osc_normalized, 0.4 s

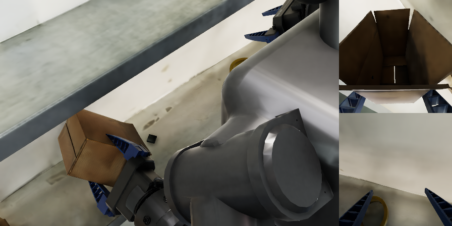R 344 -321 132, 80 20 -57, 26 -97 2, 101. L 282 226 142, 99 -3 -11, -6 69 -72, 82. Camera -123 416 788, 47 -43 -77, -67 -74 0

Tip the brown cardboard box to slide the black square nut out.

[-0.051, 0.089, -0.009, -0.014, 0.045, 0.133, -0.75, -0.006, -0.006, -0.005, -0.975, 0.031, 0.102, -0.49]
